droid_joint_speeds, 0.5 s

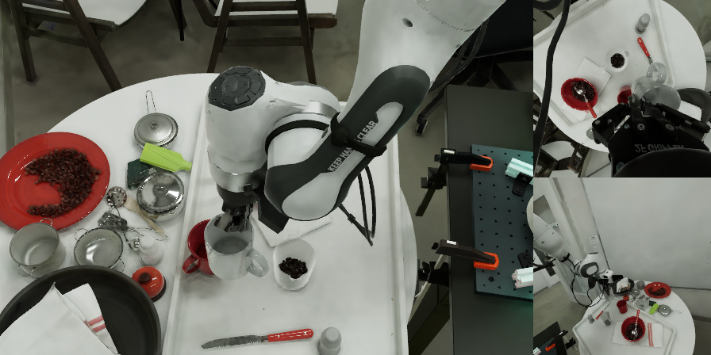R joints 12 26 -2 -126 4 153 29, 552 92 235, 2 1 -100, 36 93 1, 8. Camera 441 567 1132, 8 -53 -84, -99 -14 0

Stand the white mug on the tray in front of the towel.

[-0.47, -0.03, 0.03, -0.45, 0.00, 0.41, -1.04, 1.00]
